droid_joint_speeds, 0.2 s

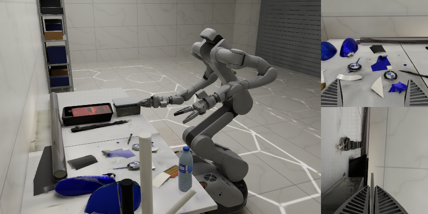R joints -99 -16 7 -112 -75 0 -28, 423 -321 102, 100 1 2, -2 4 100, 9. L joints 128 -2 -9 -164 -5 18 -4, 338 264 194, 93 1 -37, 1 -100 -1, 119. Camera 976 1689 831, -32 -88 -34, -94 34 0

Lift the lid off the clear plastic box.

[-0.10, 0.10, -0.22, -0.13, -0.23, -0.12, -0.03, 1.00, 0.00, 0.00, 0.00, 0.00, 0.00, 0.00, 0.00, 0.01]
